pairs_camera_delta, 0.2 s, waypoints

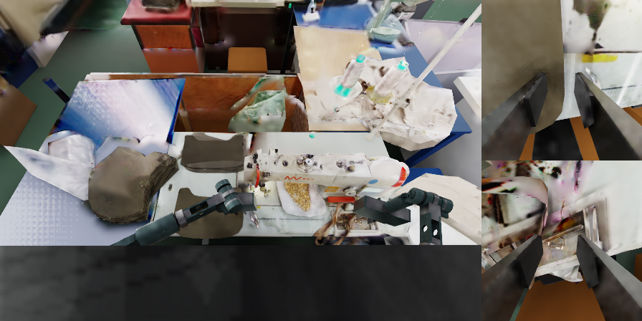R 504 237 852, 0 48 88, 94 30 -16, 38. L 1 210 867, 19 47 86, 98 -9 -17, 30. Base. Camera 886, 0 -48 -88

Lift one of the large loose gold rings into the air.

R: position x=-1 y=+10 z=+13 grip=-1 | L: position x=+0 y=+0 z=+0 | base forward=+0 left=+0 turn_left=+0.0
